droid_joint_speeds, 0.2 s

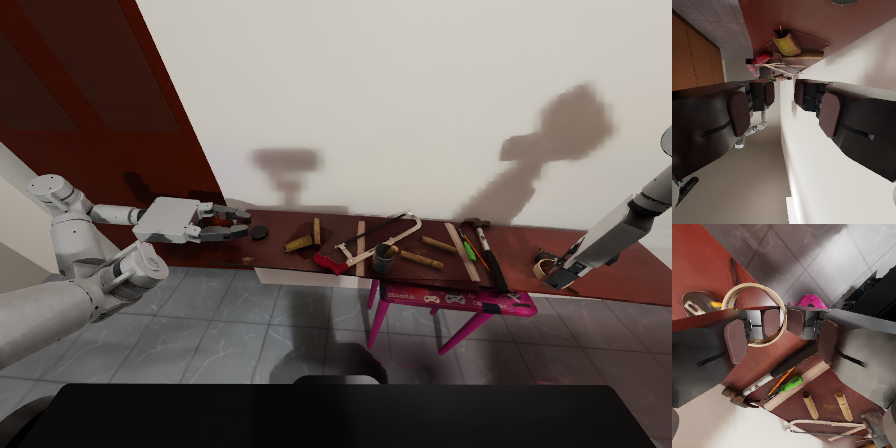R joints 56 58 -76 -92 -39 -62 -24, 402 -627 59, 0 0 -100, -61 80 0, 14. L joints -137 -80 54 -64 -68 125 -102, 562 291 134, 8 -98 -20, 100 8 4, 41. Torso joints 97. Base. Camera 59 0 633, 71 0 -70, 0 -100 0

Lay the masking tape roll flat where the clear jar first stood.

[-0.13, -0.01, 0.00, -0.04, -0.06, 0.15, 0.05, 0.87, 0.00, 0.00, 0.00, 0.00, 0.00, 0.00, 0.00, 0.55, 0.000, 0.000, 0.000, 0.00]
